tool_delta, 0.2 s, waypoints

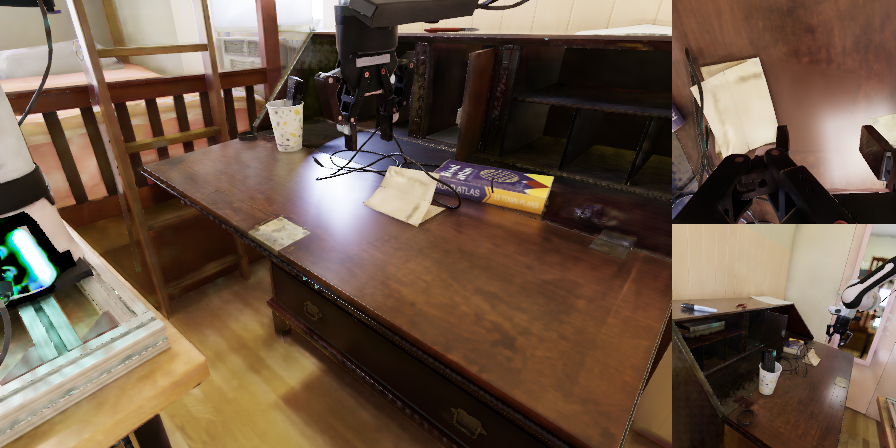R 44 147 516, 5 100 5, -86 7 -50, 52. Camera 284, -1 48 88, 100 2 0

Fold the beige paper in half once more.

R511480519501502527482
